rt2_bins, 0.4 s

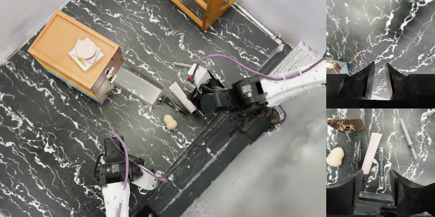R 169 -172 100, 72 11 -69, 17 -99 2, 56. L 195 165 90, 2 -17 -98, -44 88 -17, 22. Camera 46 119 1264, 14 -15 -98, -71 -70 0

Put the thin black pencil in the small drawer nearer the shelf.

0 122 122 114 128 135 127 96 128 128 128 128 128 128 194
